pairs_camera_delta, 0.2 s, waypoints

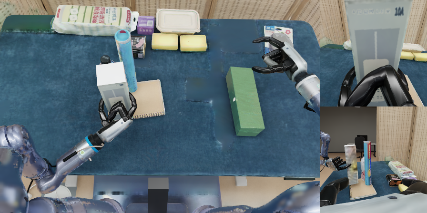R 285 -150 744, -99 -17 2, 16 -89 43, 90, tips -12 79 135, -18 155 142, -26 78 89, -36 77 70, -51 83 60. L -139 -31 773, -15 -81 57, 99 -13 8, 70, tips 25 82 126, 41 141 141, 37 73 85, 46 78 65, 62 74 56. Camera 850, 2 -44 -90

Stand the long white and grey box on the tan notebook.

R: position x=+1 y=+4 z=+4 rotation rx=-0.4 ry=+0.3 rz=+0.3 grip=+6 thumb thumb_x=+0 thumb_y=+1 thumb_z=-1 index index_x=+0 index_y=+0 index_z=+0 | L: position x=-1 y=-5 z=+2 rotation rx=+0.2 ry=+0.1 rz=-0.1 grip=-24 thumb thumb_x=+0 thumb_y=-1 thumb_z=+1 index index_x=+0 index_y=-1 index_z=+0
